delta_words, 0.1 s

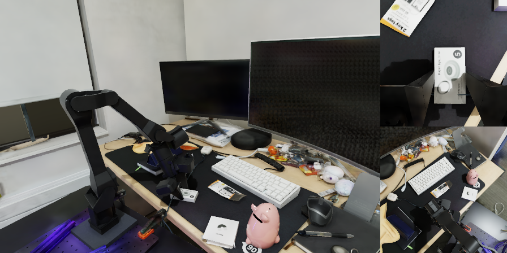R -47 486 689, 39 91 -10, -30 2 -95, 46. Camera 508, -2 33 94, 100 5 0

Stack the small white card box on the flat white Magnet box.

R up 5 tipaway 0 close 5
